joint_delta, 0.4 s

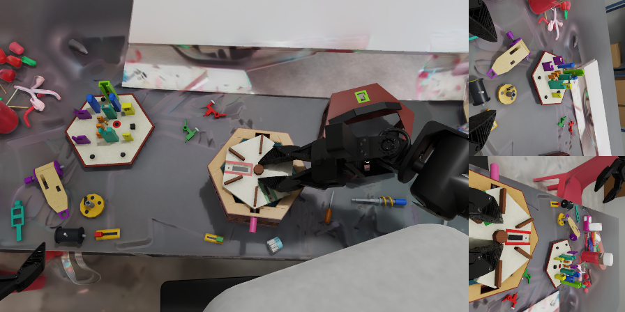R joints -31 -51 60 -106 -30 13 36, 369 -13 143, 9 83 -55, 99 -10 0, 30. L joints 37 8 48 -117 1 17 -63, 270 454 146, 75 -30 -59, -39 -92 -4, 92. Camera 151 56 914, 31 -2 -95, -5 -100 0

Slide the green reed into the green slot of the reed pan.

R402549537543554545626501
